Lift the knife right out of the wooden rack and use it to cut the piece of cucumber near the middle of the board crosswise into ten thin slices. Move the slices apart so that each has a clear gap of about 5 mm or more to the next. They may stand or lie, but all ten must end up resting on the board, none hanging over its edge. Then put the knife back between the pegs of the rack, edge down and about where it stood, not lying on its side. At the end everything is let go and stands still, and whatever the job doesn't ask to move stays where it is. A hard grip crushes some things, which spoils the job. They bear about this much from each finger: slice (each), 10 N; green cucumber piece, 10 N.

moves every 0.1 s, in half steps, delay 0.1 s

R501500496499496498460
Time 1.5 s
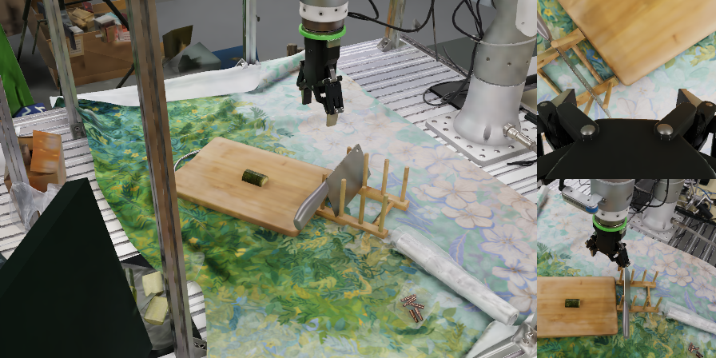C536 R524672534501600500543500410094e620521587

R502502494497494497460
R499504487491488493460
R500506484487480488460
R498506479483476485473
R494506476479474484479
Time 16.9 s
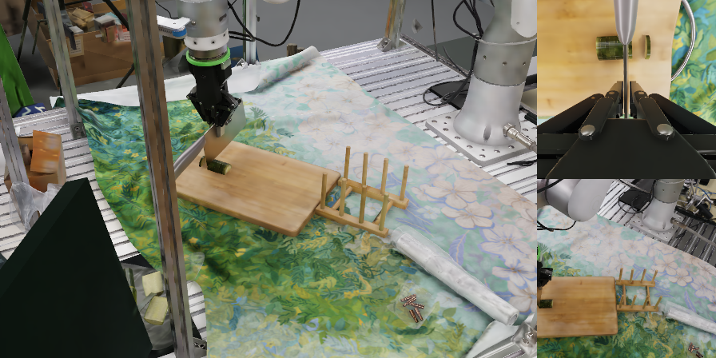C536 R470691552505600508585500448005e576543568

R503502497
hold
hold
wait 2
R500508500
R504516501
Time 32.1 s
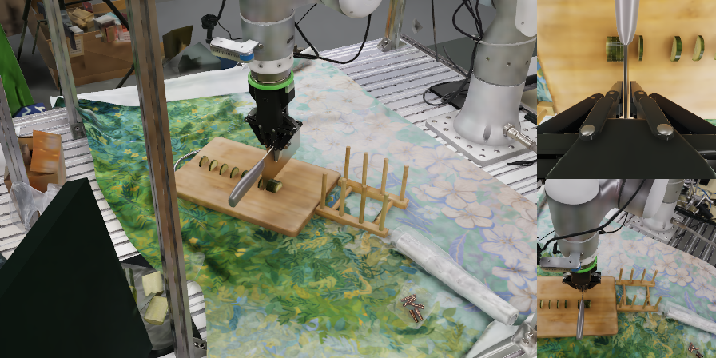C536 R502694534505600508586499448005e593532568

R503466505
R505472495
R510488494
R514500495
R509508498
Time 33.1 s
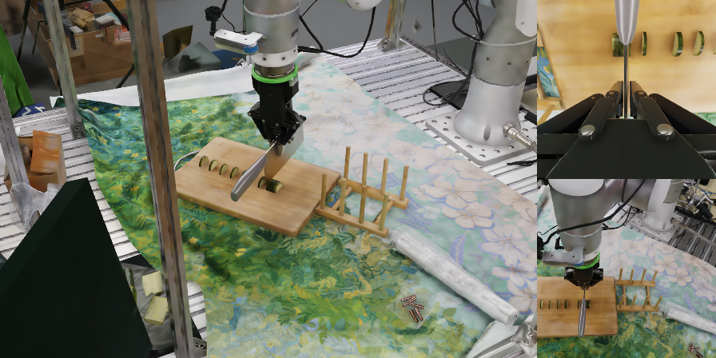C536 R504691533505600507585500448005e595531569

R508504488
R507504489
R504502495
hold
hold
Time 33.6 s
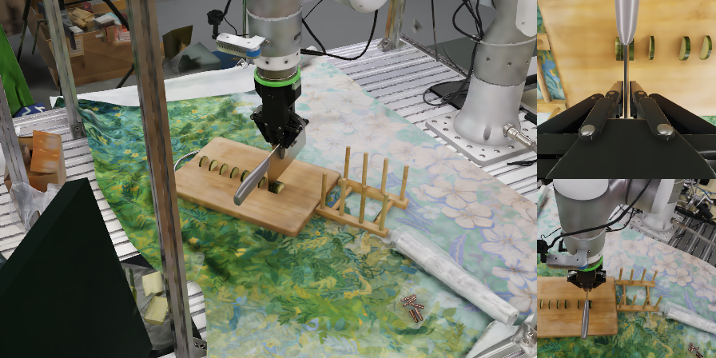C536 R505691531505600508585500448005e595531568

hold
R504508501
R507516504
R511520505
R513522506
R519512499
R526502495
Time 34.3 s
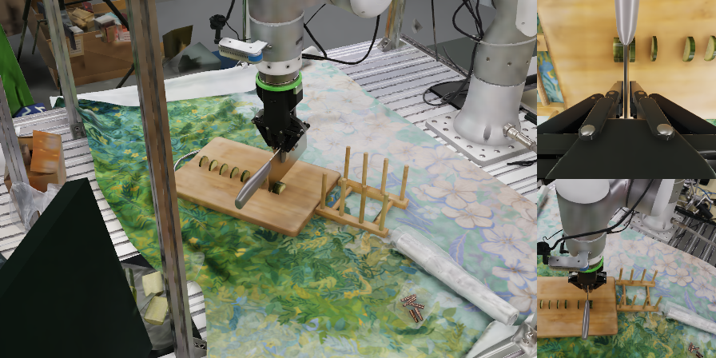C536 R506695531505600508585500448005e595531568

R520498495
R510496494
R498494501
R490494508
R490480508
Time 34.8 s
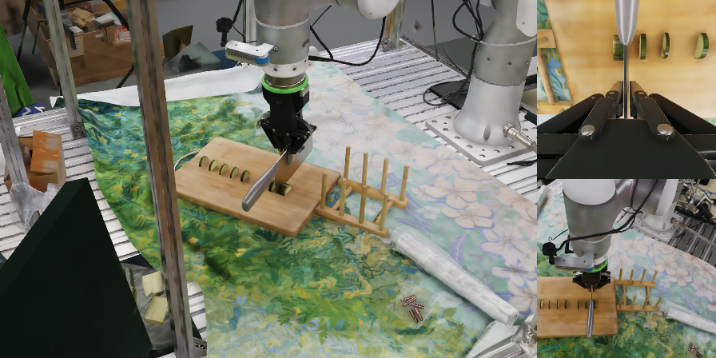C536 R509695530505600508586500448005e596531568

R494466507
R501466498
R505472491
R508488492
R512498493
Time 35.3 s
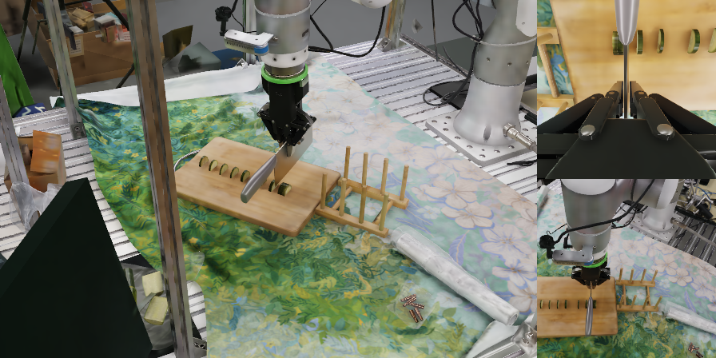C536 R509689530505600507585500448005e598529570

R509508498
R504512499
R503510497
R508506494
R507502489
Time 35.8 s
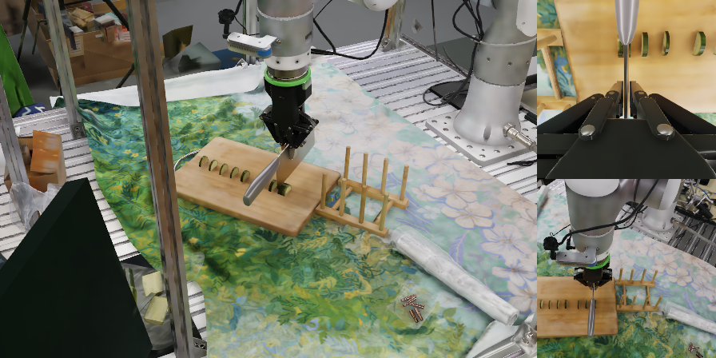C536 R510691529505600507585500448005e598529570

R510504486
R507504489
R505502491
R502502494
R501500496
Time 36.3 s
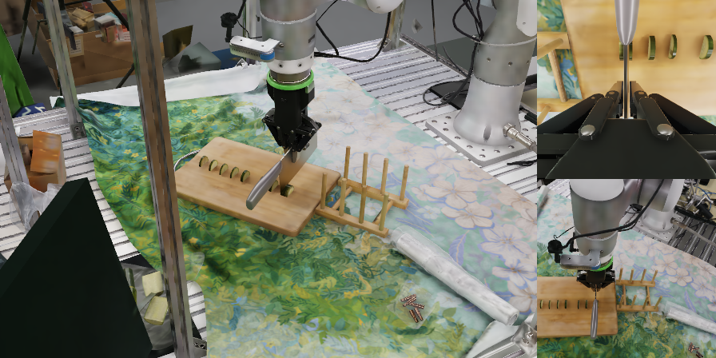C536 R511691527505600508585500448005e598530569

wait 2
R504508501502498499495
R505514504505498495495
R510520503
R506520500
R509508498
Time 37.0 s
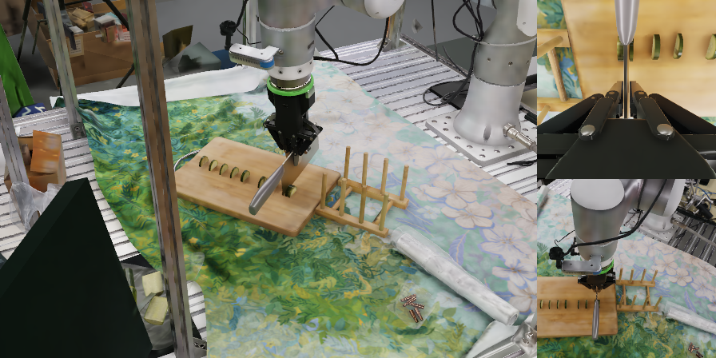C536 R512694527507599510586499449005e596531567

R515500500
R516498496
R516498496
R511498497
R509498498
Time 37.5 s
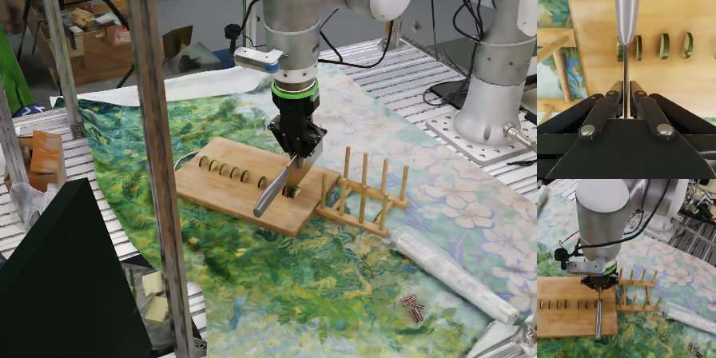C536 R515695527507599510586499449005e597530567

R497496503
R490494508
R490480506
R493468504
R499468496
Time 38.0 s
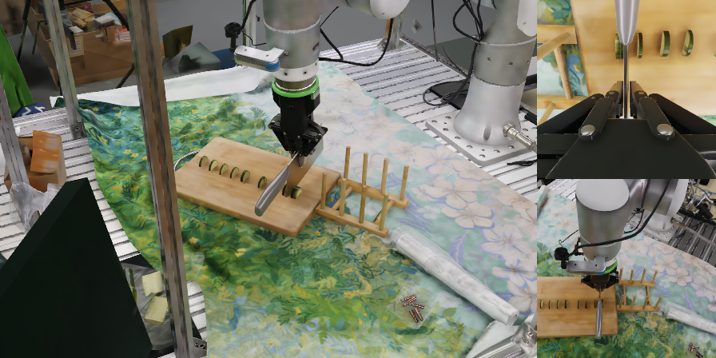C536 R515693527508599511586499449005e597530568

R505474491
R511488491
R512498493
R509508498
R504512501
